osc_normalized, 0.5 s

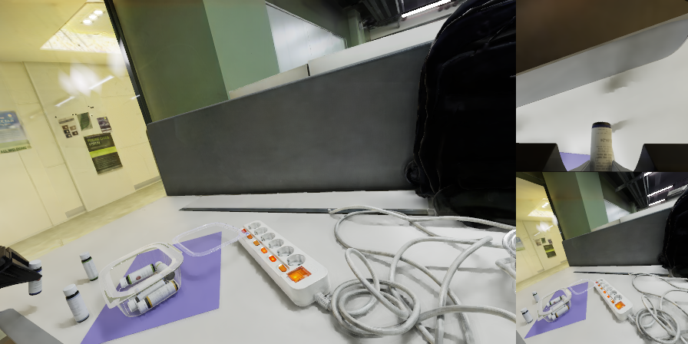R 286 437 91, 40 5 -91, 27 95 17, 20. Camera 148 -328 329, 81 54 -23, 50 -84 -22

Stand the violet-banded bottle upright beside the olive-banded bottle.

[0.014, 0.026, 0.066, -0.235, -0.256, 0.282, 1.00]
